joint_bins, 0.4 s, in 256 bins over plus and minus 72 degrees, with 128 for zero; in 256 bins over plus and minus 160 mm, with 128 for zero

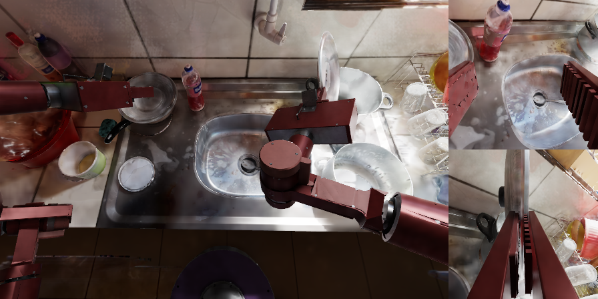R joints 50 93 -31 -84 61 88 72, 699 -223 293, 86 -45 -26, -22 -76 61, 2. L joints -5 75 -56 -88 -60 97 -45, 671 205 318, 57 -50 -65, -30 -87 39, 53. Base. Camera 388 -3 696, 37 2 -93, 4 -100 -1

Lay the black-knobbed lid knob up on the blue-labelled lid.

131 129 141 108 113 135 191 0 128 138 124 127 128 125 110 148 128 128 128
